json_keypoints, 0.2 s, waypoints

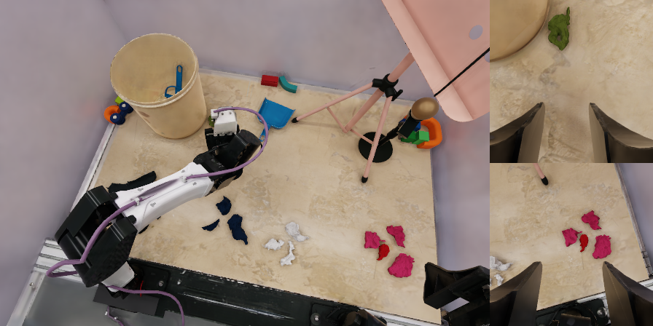R 165 -350 315, 79 -21 -58, -26 -97 0, 59. L 435 136 81, 77 36 -53, 38 -92 -7, 43. Camera 150 5 751, 32 7 -94, 19 -98 0
{"right": {"points": [70.4, -323.8, 384.4, 175.0, -311.3, 314.6, 154.2, -388.0, 314.8]}, "left": {"points": [342.4, 92.7, 144.4, 447.0, 106.5, 79.1, 423.2, 164.6, 83.4]}}

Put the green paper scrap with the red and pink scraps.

{"right": {"points": [70.5, -323.9, 384.5, 175.1, -311.0, 314.6, 154.2, -388.1, 314.8]}, "left": {"points": [417.2, 111.7, 133.3, 525.6, 148.2, 85.5, 490.3, 199.9, 85.6]}}
